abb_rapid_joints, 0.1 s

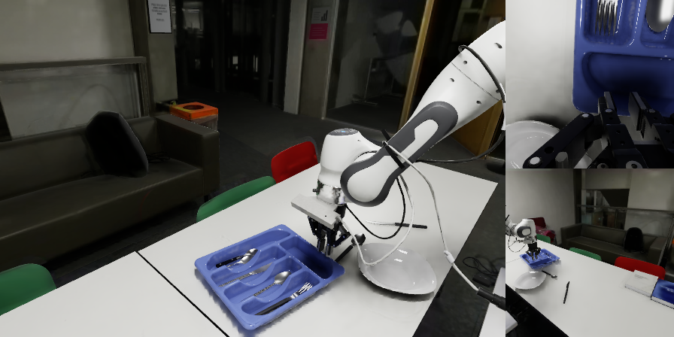R joints 5 19 6 -128 -1 147 108, 538 104 103, 0 2 -100, 99 -12 -1, 21. Camera 205 782 668, 61 -68 -41, -73 -68 3
MoveAbsJ [4.8,18.9,5.9,-127.7,-0.9,147.1,108.3], vmax, fine, tool0;
g_MoveTo 20.7;

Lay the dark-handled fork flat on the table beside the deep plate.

MoveAbsJ [9.6,22.3,4.9,-123.5,-2.9,146.4,116.6], vmax, fine, tool0;
